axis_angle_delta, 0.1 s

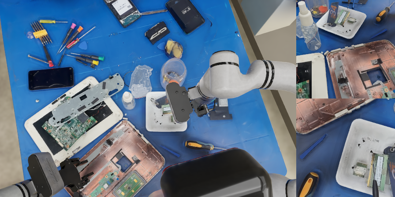R 272 -114 77, 1 4 -100, 100 4 2, 6. L 177 241 99, 12 -58 -81, -98 -21 0, 33. Camera 129 70 959, 22 -6 -97, -28 -96 0

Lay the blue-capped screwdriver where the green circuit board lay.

right position: 1.7 -6.3 0.3; rotation: 0.66 -0.62 -0.43 2.2; gripper: 0.0
left position: 0.0 0.0 0.0; rotation: -0.41 -0.24 0.88 0.1; gripper: 3.3
